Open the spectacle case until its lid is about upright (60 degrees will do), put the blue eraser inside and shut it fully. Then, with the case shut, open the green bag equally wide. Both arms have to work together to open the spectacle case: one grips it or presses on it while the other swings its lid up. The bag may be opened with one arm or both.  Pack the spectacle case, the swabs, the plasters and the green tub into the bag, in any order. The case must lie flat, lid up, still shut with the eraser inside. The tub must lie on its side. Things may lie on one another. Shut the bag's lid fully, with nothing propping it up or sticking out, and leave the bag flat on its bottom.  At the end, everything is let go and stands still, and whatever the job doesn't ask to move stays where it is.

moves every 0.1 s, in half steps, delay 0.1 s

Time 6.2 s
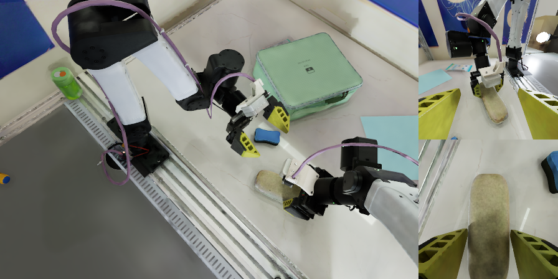C564 R550664294456587522544500590062 L536632313566507425425500434085

R500500500500500500506
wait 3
R500478500
R500458500
R521430481502508510500
R542402465508518518500
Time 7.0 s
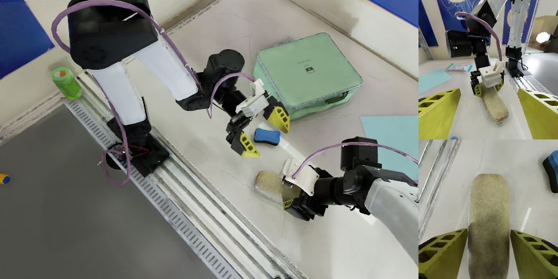C564 R550662293455587520544502590062 L536632313566507425425500434085

R562398438519534532500 L512508490
R564404421529542542500 L525518480
R540426414534540546500 L541534459
R515440420535534544500 L554548446
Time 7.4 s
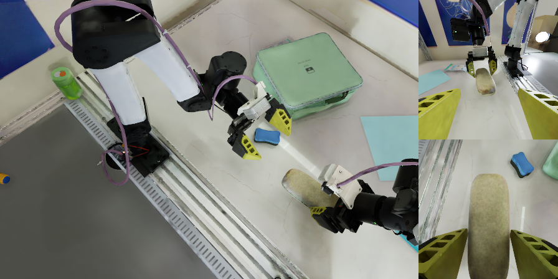C564 R566650283453577543566498575062 L538634309564508424424499436085

R493446446535524536500 L551542449
R486446465535518527500 L544528459500494494500
R481456482526508519500 L532508481500492492500
R477466492517502514500 L520500494500494492500
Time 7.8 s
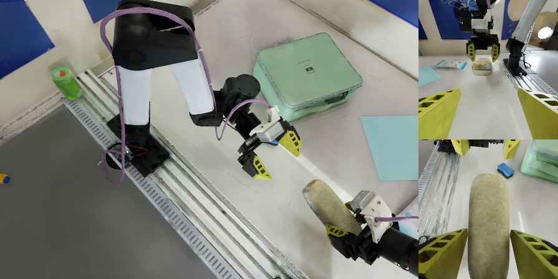C564 R569645276452564560577497564062 L544641301564510424423498436085

R476476496510498512500 L510498501498494493500
R479480496507500510500 L507502501
R482482496506500508500 L504504498
R482482496504500510500 L503508497
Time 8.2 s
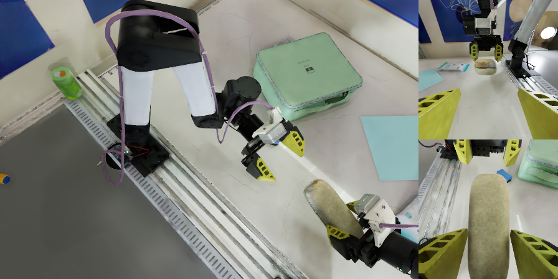C564 R568644276451562561576496565062 L545640302565508425425500434085

R486484498503500508500 L500504497
R490490499502500507500
R496494499
L499504499
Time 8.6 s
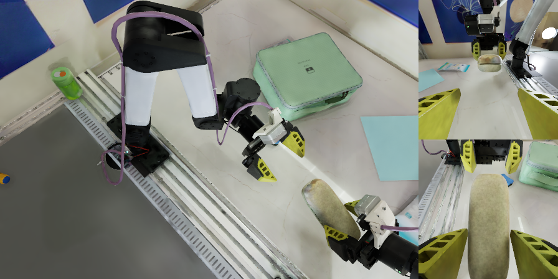C564 R566642276448559562576498565062 L545640301566507425425501434085

L497506500
L497506500
L497504500
L497504500
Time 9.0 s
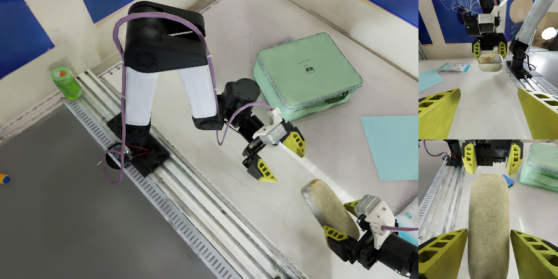C564 R565642276448559562576499565062 L545640301566507425425501434085

L497504500
L497504500
L508502486
L519502471
L534500455
L551496449497498500500
L560496452
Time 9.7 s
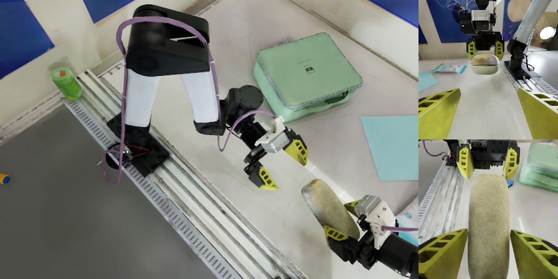C564 R565642276448559562576499565062 L548641294564507423423501436085

L560502455499494501500
L551502463499494501500
L547502471500494503500
L534504485500494506500
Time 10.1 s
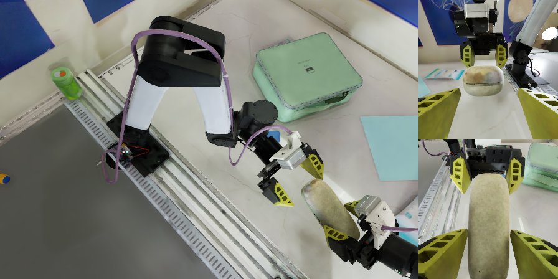C564 R565642276448559562576499565062 L555641286564506423423501436085

L523504497500494506500
L514506502500496506500
L511504503
L510504501500498503495
